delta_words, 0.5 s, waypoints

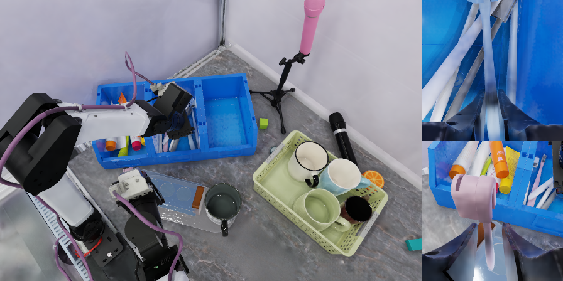R -178 634 230, -37 11 92, 93 -5 37, 26. L -72 740 422, 19 83 53, 93 -33 18, 10. Camera 767, 0 89 46, 100 0 0

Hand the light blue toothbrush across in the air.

R right 0 open 2 L left 6 up 32 near 1 tipaway 0 close 10
